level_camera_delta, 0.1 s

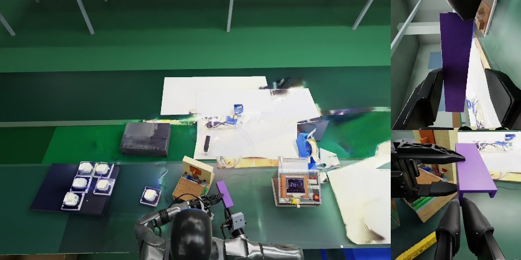R 127 1023 283, -33 23 92, 94 9 32, 4. L 105 1023 338, 94 10 33, -10 99 -2, 45. Camera 1178, -1 82 57, 100 1 0

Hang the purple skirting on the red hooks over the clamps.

R500503499499500499496 L492497498501499499501
